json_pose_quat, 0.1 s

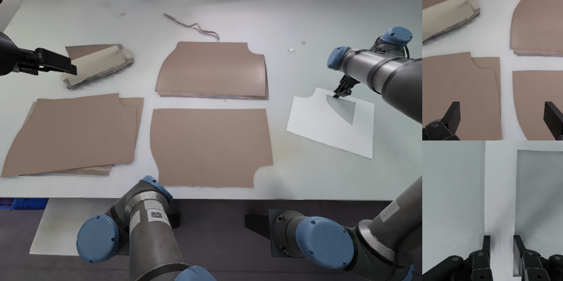R 616 -614 13, 0 0 -100, -94 35 0, 26. L 376 364 423, 49 -1 -87, 0 -100 0, 88. Camera 72 -9 746, 37 2 -93, 1 -100 -1
{"right": {"position": [0.616, -0.614, 0.013], "rotation": [0.000, 0.571, -0.821, -0.002], "gripper": 0.026}, "left": {"position": [0.376, 0.364, 0.423], "rotation": [0.002, 0.968, -0.001, 0.252], "gripper": 0.088}}

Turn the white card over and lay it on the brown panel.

{"right": {"position": [0.615, -0.611, 0.016], "rotation": [0.000, 0.571, -0.821, -0.001], "gripper": 0.000}}
